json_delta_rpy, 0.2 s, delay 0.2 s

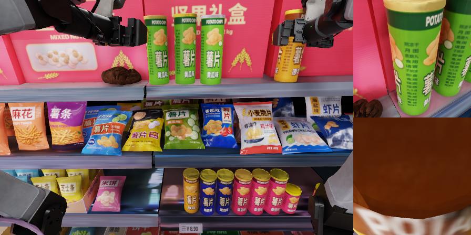R 410 -349 400, 95 3 -30, 1 -100 -7, 93. L 328 139 426, 85 -49 -21, -50 -87 0, 92. Camera -238 -4 427, 92 4 -40, 3 -100 -3

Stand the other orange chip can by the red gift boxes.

{"right": {"position": {"x": -39.6, "y": 1.7, "z": -3.9}, "rotation": {"roll": 0.0, "pitch": 0.8, "yaw": -0.1}}, "left": {"grip": 1.00}}
